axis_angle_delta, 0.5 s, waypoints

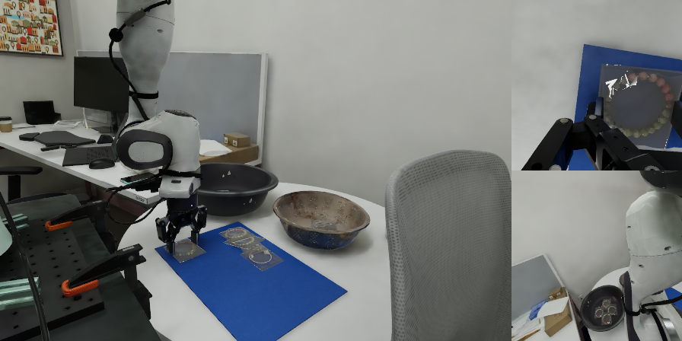R 400 106 13, 0 0 -100, 99 12 0, 66. Camera 82 -538 447, 62 73 -30, 77 -63 5

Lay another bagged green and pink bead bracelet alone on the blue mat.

position: 1.0 -1.9 4.4; rotation: -0.07 -0.18 -0.98 0.5; gripper: 2.5
